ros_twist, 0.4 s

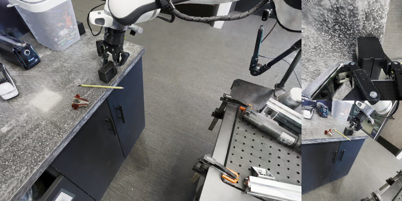R 814 -22 43, 12 31 -94, -99 1 -12, 39. Camera 400 382 535, 30 -54 -79, -87 -49 0

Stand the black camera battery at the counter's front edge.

twist: {linear: {x: -0.001, y: 0.000, z: 0.000}, angular: {x: 0.00, y: 0.00, z: 0.00}}
gripper: {position: 0.000}
